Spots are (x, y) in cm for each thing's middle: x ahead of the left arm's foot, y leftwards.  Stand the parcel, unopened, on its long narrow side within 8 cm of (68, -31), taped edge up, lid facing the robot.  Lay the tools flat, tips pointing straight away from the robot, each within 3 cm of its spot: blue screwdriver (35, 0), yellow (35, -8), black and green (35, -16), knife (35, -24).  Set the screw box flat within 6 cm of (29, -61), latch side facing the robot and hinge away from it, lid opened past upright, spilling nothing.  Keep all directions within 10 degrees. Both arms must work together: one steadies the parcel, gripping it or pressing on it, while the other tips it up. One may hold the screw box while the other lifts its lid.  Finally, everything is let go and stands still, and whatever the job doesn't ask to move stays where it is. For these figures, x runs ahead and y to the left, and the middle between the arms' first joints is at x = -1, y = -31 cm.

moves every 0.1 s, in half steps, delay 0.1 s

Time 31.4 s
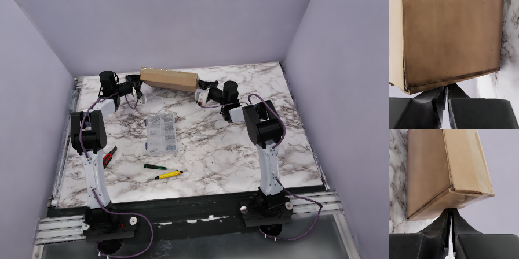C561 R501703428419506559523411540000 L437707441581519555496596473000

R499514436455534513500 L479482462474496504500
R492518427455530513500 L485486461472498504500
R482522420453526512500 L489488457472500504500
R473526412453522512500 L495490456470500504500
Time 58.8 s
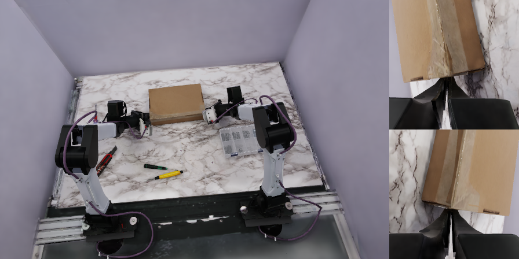C561 R509729405416551521474429565000 L444727398574549546490575435000

R502496504
R502496504
R494494504502500504500 L504500498498500498500
R488492503499498510500 L508500499500498496500
R484490503499496510500 L512498497500500496500
R482490499499494510500 L516498495500502494500
R482492495497494510500 L517500493
R482494495497494510500 L515502491
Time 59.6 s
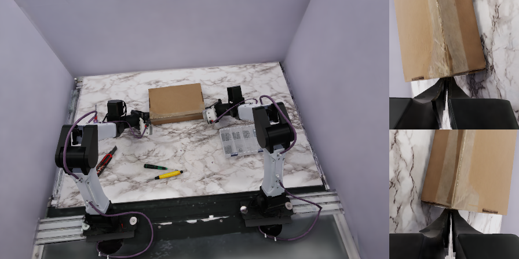C561 R509728406416550522474428564000 L444726399574548547491576435000

R484494495497494510500 L515502491
R484494495497494510500 L515502491
R482496495495494510500 L515504489
R483496493495494510500 L515504489
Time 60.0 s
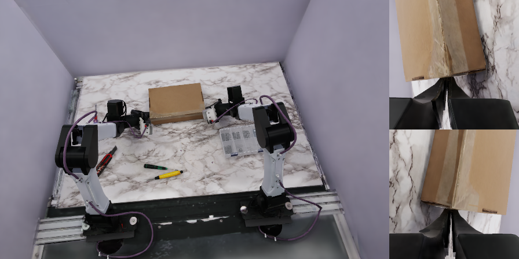C561 R509728407416549522475428564000 L444726399574548547492576436000

R485496493495494508500 L515504489
R485496493497494508500 L515506489
R481494488491492509500 L519504481490508493500
R479490482483490513500 L522502478485510489500
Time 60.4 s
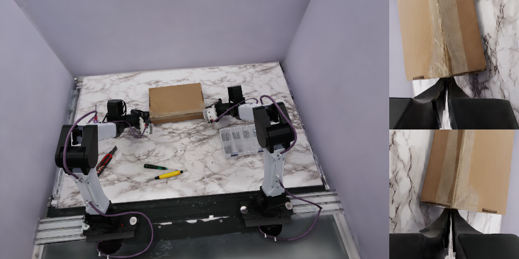C561 R509727406415548522476428565000 L444725400574547548493576436000

R477478484475488518500 L524488478477512480500
R473466486468486522500 L528476478470514474500
R471454492462486527500 L527456488465516463500
R469450490457486531500 L526438496463518457500
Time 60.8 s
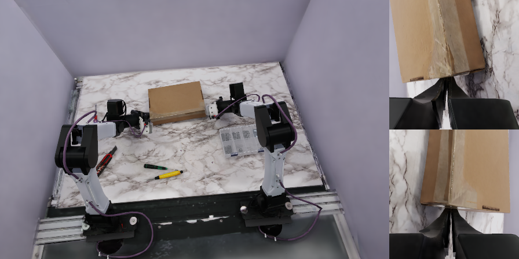C561 R509724408412544518480432570000 L444725399576547544496572431000

R469452490451486532500 L524432502463516455500
R469458490449488532500 L524430504463514455500
R470460494447490532500 L524432506463512455500
R472462496450492530500 L523432508464512453500
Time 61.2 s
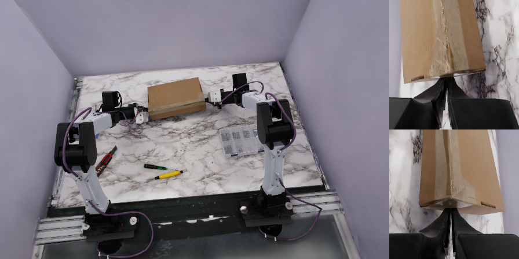C561 R509715412407533512489441580000 L444718403583541538507561421000

R472460502450494530500 L521434512463510455500
R471460508454496529500 L519434512463510455500
R471458516456498527500 L519434515463508457500
R472458522458500525500 L519434517463506457500
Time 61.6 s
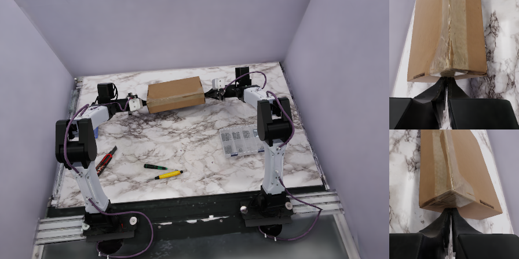C561 R508709416403522509498456590000 L443712408588532536518547414000

R472460526458502523500 L519436519465504459500
R474464528456506523500 L516436523467502459500
R474470528452510520500 L516436527467500461500
R474474530450514520500 L514438531467498463500
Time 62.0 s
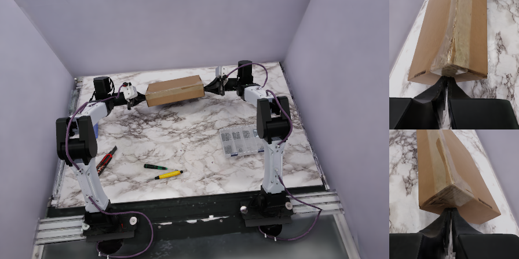C561 R508704421401512509506474596000 L442707412591523536529528409000

R472478530455514517500 L514444527472500468500
R472482528459514515500 L514450521476500474500
R472486528463514511500 L515456517480500478500
R474490528465516509500 L517458515479500480500
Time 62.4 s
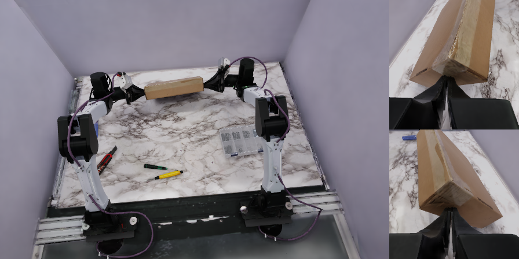C561 R507701424401505512512494599000 L441704417591515539538511408000

R474494530467518509500 L517462517481500481500
R473496534467520508500 L517464517481500483500
R471498540469524508500 L515468519481498483500
R471498544469526508500 L515470519479496484500
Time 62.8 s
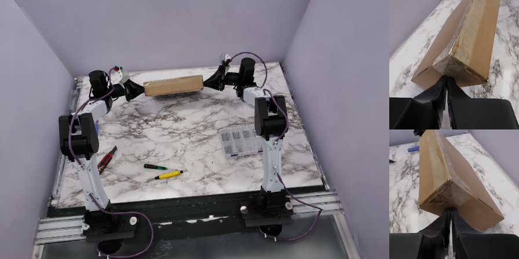C561 R507699425401503513513509599000 L441702420591511541541498409000

R470498554461532509500 L514470529473492482500
R469498562455536511500 L513472537466486477500
R469498570451540512500 L512474547460480477500
R467498570447542512500 L510478551456476477500
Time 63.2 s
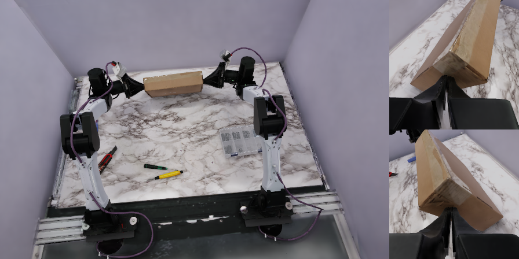C561 R507698429402502520520525595000 L440700423590509543544483412000

R467502570445544510500 L508480555454474476500
R465506569443546508500 L508484557454470478500
R463512569443546506500 L507488559452468478500
R463518567443548506500 L507492559451466480500
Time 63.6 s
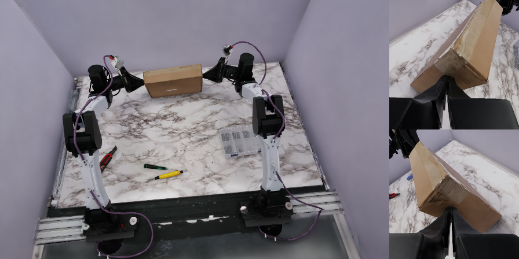C561 R507696437405503533530546584000 L439699429586508550549462422000

R463526565444546504500 L509492559451466482500
R461532559446544502500 L510494555453468484500
R462530547458536499500 L513492541463474487500
R463528539464532499500 L515492535469476490500
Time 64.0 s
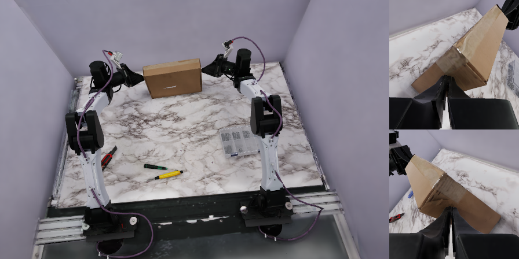C561 R506696444411509546540563567000 L438700436580512558554443438000

R461526533470528498500 L516490531475480492500
R461522531474524498500 L518488531480482494500
R458518527478522498500 L518486527484486495500
R456514521482518499500 L518486523486488497500
